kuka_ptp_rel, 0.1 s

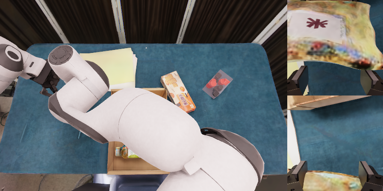R joints 28 35 20 -94 -14 127 104, 486 232 139, -1 1 -100, -99 12 1, 60. L joints 30 20 -9 -116 -26 114 96, 507 345 145, -14 -53 -84, -97 25 0, 60. Camera 248 -4 876, 33 1 -94, 7 -100 1

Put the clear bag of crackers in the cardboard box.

R: PTP_REL {A1 -1.22, A2 -2.15, A3 0.26, A4 -2.94, A5 0.31, A6 0.98, A7 -1.67}
R: GRIP(60.0)
L: PTP_REL {A1 -0.46, A2 -1.77, A3 -0.66, A4 -2.09, A5 -1.13, A6 1.03, A7 -0.79}
L: GRIP(60.2)
